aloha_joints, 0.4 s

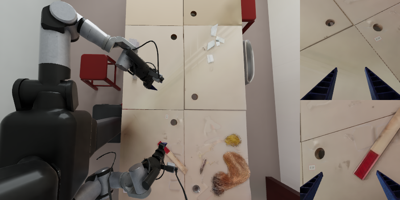R joints -25 -7 12 -115 -8 94 -54, 440 -102 146, 55 15 -82, -13 -95 -27, 103. L joints 13 87 -7 -118 79 21 97, 391 323 183, 63 -37 -68, -50 -87 0, 55. Camera 339 168 914, 0 8 -100, 100 2 0
[0.225, 1.525, -0.123, -2.058, 1.386, 0.362, 1.692, 0.54, -0.440, -0.118, 0.211, -2.011, -0.145, 1.646, -0.939, 1.00]

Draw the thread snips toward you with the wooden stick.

[0.225, 1.525, -0.123, -2.058, 1.386, 0.362, 1.692, 0.54, -0.582, -0.098, 0.400, -1.774, -0.066, 1.721, -0.549, 1.00]
